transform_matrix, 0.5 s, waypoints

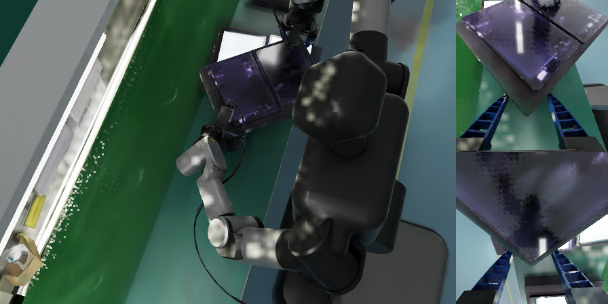R 208 -591 70, 0 5 -100, 100 -5 -1, 72. L 327 -187 70, -12 -68 -73, -99 9 8, 78. Camera 128 462 1561, 11 -36 -93, -95 -30 0
right matrix: 0.054 0.999 -0.003 0.208 0.997 -0.054 0.053 -0.591 0.053 -0.005 -0.999 0.070; gripper: 0.072
left matrix: -0.014 -0.992 -0.121 0.327 -0.730 0.093 -0.677 -0.187 0.683 0.079 -0.726 0.070; gripper: 0.078

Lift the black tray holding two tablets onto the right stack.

right matrix: 0.051 0.999 0.005 0.213 0.997 -0.052 0.064 -0.585 0.064 0.002 -0.998 0.064; gripper: 0.066
left matrix: -0.011 -0.991 -0.137 0.320 -0.711 0.104 -0.695 -0.195 0.703 0.090 -0.706 0.072; gripper: 0.072
